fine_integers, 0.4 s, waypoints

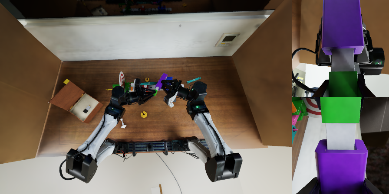R 329 -78 326, 52 85 -7, 15 -1 99, 38. L 274 -19 334, 21 -98 -5, 13 -2 99, 24. Camera 40 22 909, 35 0 -94, -3 -100 -1
32929,-7754,32609,6992,19941,19305,3814,27411,-1949,33407,15927,2760,680,2410

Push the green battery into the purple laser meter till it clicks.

32928,-7754,32609,6991,19941,19306,2558,28591,-2576,33194,15936,2820,708,1188
